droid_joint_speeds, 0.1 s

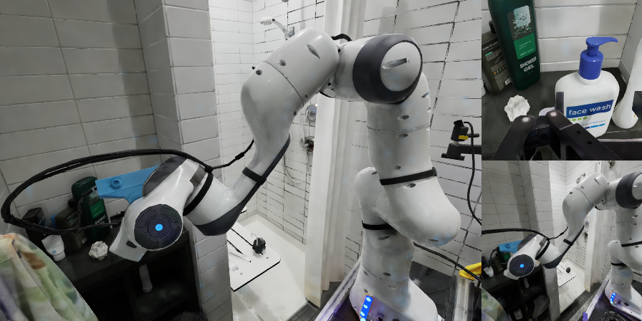R joints 51 11 3 -120 -87 120 -55, 526 404 302, 90 -23 -37, -24 -97 0, 72. Camera -84 602 639, 67 -66 -34, -71 -70 -4

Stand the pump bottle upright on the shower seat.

[-0.06, 0.12, -0.14, 0.12, -0.10, 0.17, -0.01, 0.18]
